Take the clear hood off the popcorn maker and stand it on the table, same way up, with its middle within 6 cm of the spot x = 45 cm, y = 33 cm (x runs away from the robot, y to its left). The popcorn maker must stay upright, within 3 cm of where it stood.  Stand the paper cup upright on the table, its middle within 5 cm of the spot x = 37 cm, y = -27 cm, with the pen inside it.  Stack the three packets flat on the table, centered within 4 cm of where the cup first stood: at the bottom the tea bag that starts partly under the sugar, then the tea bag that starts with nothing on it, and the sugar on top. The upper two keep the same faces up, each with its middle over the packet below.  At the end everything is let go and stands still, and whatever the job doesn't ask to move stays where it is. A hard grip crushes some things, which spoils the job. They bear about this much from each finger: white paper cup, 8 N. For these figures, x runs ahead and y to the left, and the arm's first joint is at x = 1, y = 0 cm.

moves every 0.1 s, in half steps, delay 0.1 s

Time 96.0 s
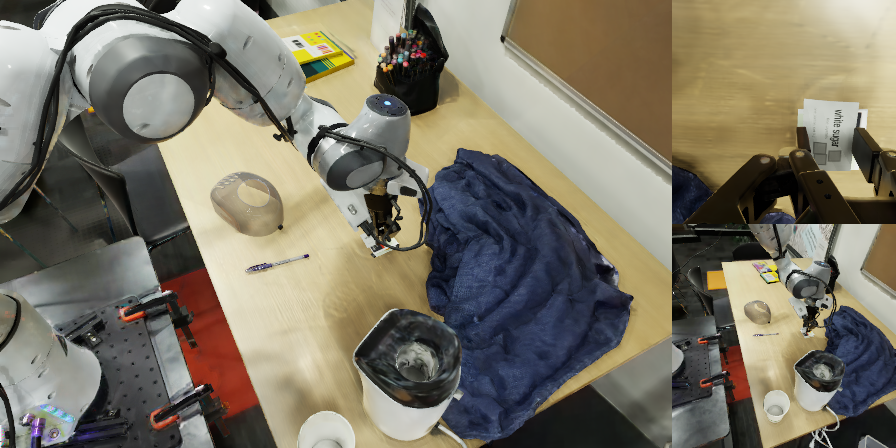C551 R526712415500600500454501589037e449572366

R526540539
R519536532
R514536523
R509536516
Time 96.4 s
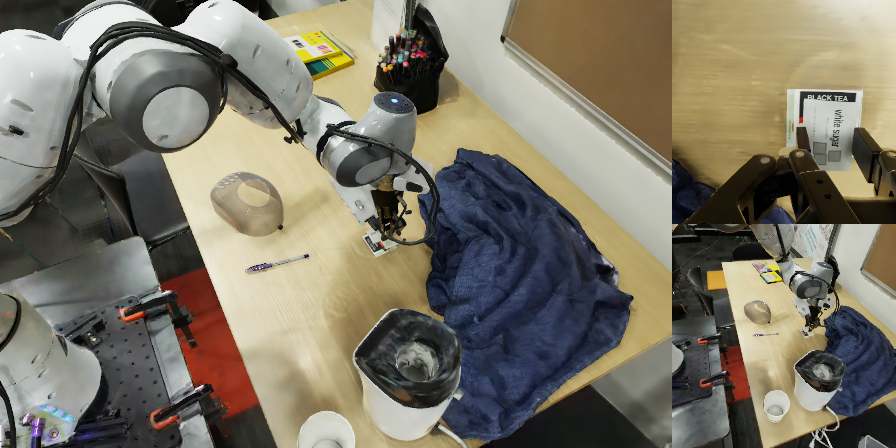C551 R529715419500600499454501589037e451577368

R505538511
R504536510
R504536510
R504534510
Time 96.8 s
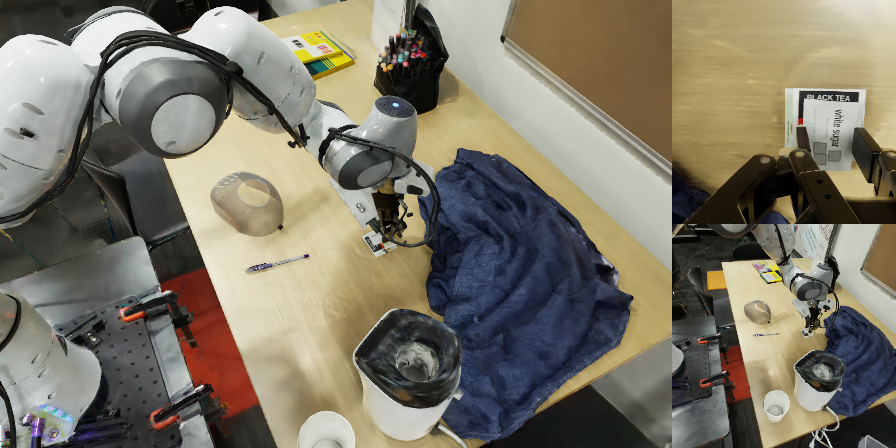C551 R530718419500600499454501589037e452579369

R504530510
R504524510
R504520510503500500515
R504518510503500500515
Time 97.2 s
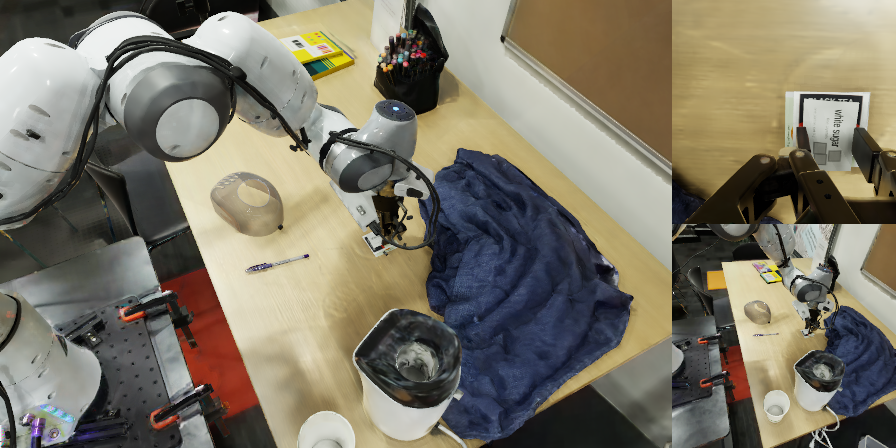C551 R530720419500600498454501589037e452581369

R504516510503500500515
R504516510503500500506
R504512507
R504508504
